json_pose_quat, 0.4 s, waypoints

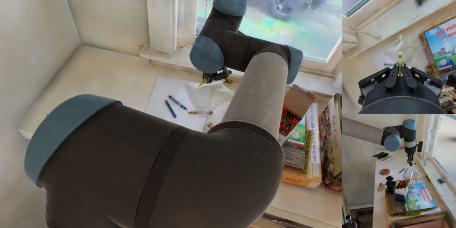R 766 89 153, 13 10 -99, -38 -91 -15, 7. Camera 157 3 770, 56 20 -80, 32 -95 0
{"arm": {"position": [0.766, 0.089, 0.153], "rotation": [0.064, -0.977, 0.199, -0.051], "gripper": 0.007}}

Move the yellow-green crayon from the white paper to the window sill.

{"arm": {"position": [0.854, 0.083, 0.140], "rotation": [0.085, -0.906, 0.406, -0.084], "gripper": 0.000}}
